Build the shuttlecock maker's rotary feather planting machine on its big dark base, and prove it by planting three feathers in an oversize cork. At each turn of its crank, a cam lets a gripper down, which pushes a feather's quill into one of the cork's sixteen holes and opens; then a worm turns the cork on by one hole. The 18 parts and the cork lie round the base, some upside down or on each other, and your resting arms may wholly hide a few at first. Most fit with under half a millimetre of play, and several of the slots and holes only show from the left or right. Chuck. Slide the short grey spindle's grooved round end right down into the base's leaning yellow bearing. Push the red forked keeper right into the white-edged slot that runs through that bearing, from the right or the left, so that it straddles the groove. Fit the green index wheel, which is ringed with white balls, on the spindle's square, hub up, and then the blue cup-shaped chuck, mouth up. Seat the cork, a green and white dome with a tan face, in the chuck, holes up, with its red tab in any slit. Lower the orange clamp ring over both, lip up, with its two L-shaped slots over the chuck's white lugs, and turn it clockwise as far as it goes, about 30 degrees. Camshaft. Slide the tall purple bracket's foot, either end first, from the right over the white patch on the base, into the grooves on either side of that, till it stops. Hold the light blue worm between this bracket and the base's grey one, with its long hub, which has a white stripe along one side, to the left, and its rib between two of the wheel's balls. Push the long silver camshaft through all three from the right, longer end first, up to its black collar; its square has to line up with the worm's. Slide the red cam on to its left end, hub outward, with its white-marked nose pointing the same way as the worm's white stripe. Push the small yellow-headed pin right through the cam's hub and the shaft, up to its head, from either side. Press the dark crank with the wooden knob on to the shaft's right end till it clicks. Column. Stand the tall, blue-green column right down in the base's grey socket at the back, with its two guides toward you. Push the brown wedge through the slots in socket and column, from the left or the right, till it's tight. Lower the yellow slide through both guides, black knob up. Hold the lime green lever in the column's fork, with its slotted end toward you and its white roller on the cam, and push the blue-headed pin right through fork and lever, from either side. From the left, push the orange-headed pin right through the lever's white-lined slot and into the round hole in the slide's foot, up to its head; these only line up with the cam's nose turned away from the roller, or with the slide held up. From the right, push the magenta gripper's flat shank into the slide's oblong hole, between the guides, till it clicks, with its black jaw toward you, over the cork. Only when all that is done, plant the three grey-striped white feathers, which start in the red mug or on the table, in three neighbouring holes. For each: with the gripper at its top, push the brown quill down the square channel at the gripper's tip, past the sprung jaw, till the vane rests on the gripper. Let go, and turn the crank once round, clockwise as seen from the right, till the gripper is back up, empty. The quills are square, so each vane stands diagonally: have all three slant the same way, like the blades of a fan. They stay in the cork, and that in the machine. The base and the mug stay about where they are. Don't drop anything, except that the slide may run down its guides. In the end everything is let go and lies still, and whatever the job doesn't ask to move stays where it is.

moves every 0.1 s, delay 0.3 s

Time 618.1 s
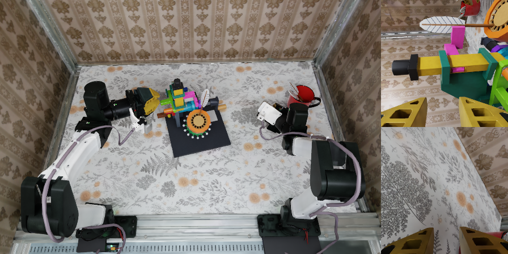C560 R572719396485551585552431550021 L471670374590515541486599494026

R530458518512527502500
R528452526515523501500
R521448531517518500500
R516449533518514500500
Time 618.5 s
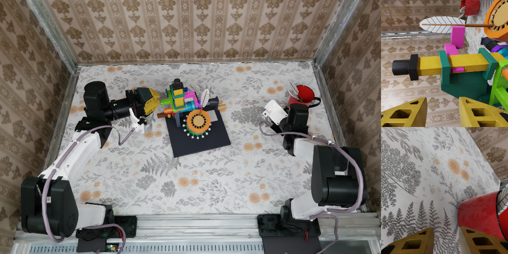C560 R582721393507558582565436540021 L471670374590515541486599494026

R511455531517510499500
R506464529515506499500
R503470529514502499500
R501471530513500499500
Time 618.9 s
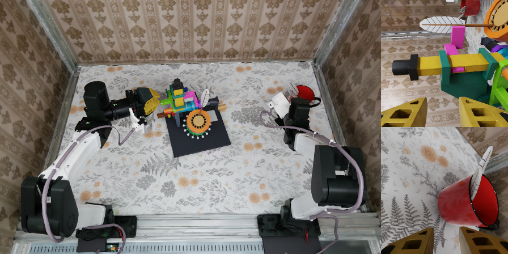C560 R589716396521556580571435526021 L471670374590515541486599494026

R500469532514499499500
R498467534515498499500
R498467532516498499500
R498466530516498499500
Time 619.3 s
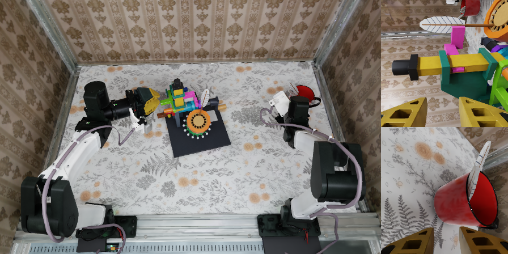C560 R590718398523557579572435525021 L471670374590515541486599494026

R498463529517498498500
R498460529517498498500
R498460529517498498500
R498460529517498498500
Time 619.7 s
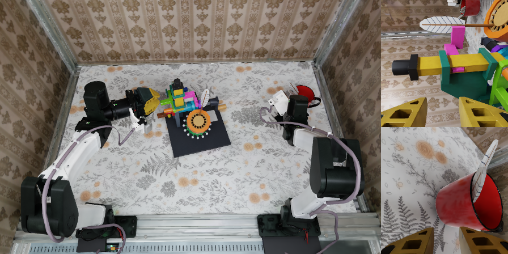C560 R590719399523558578572436526021 L471670374590515541486599494026

R498463526516498498500
R497471520514498499500
R498479514511499499500
R498484510508499499500
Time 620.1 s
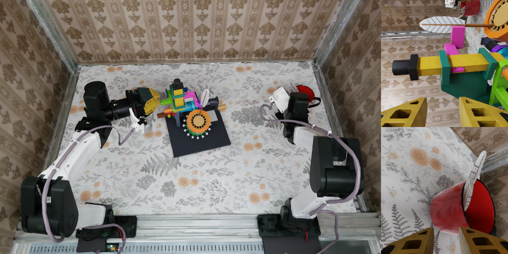C560 R591716402523554581572435523021 L471670374590515541486599494026

R499488507506499499500
R499491505505499500500
R499494503
R499498501
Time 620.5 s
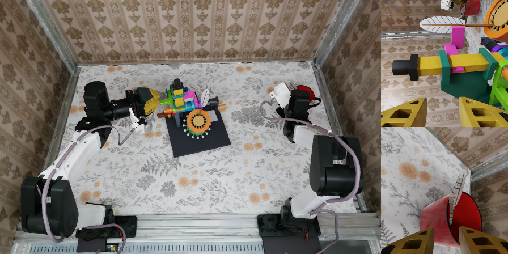C560 R591711405524548584572433518021 L471670374590515541486599494026

hold
R499502499
R500502498
R500502498
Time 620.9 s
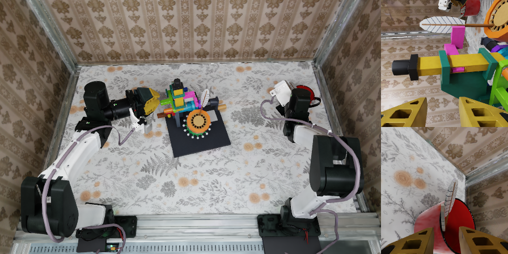C560 R591709407523544587571432516021 L471670374590515541486599494026

R500502498
R500502498
R500502498
R500502498
R500502498
R500502498
R500502498
R500502499
R500505504499504500500
R501507509500507499500
R502508511500506499500
R505503512501505500500
R508496513503504500500
R509493516505504500500
R507494514504504500500
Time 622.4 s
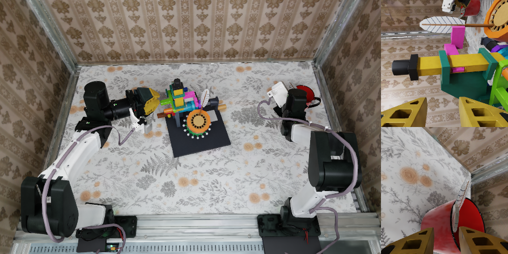C560 R589713407524548585571432518021 L471670374590515541486599494026

R507496513504504500500
R508496513504504500500
R508495514504504500500
R509497513504504500500
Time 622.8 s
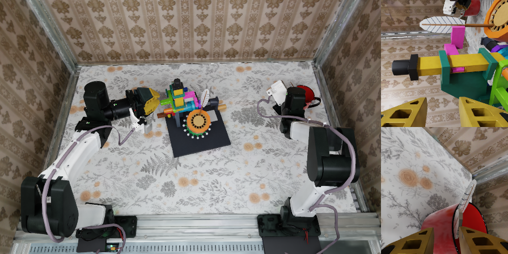C560 R589714410524547585571432518021 L471670374590515541486599494026

R509497513503504500500
R509497512503504500500
R508495510503503500500
R508494508504503500500
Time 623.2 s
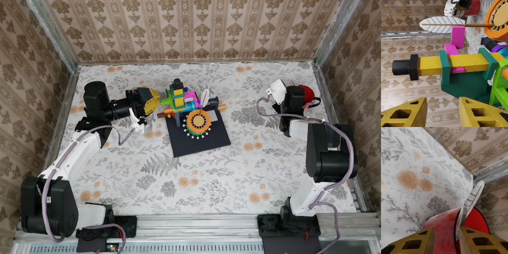C560 R590715412524548585571432518021 L471670374590515541486599494026

R507494507504503500500
R506494507503503500500
R506494506503503500500
R506494506503503500500
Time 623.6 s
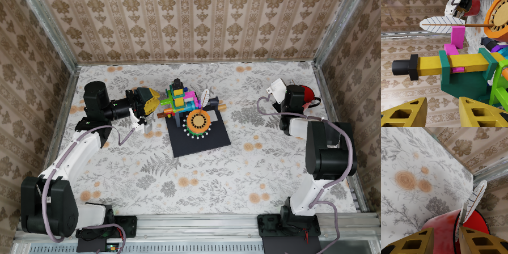C560 R591716413524547585571432518021 L471670374590515541486599494026

R505496505503503500500
R504497503502503500500
R503498501
R503498501
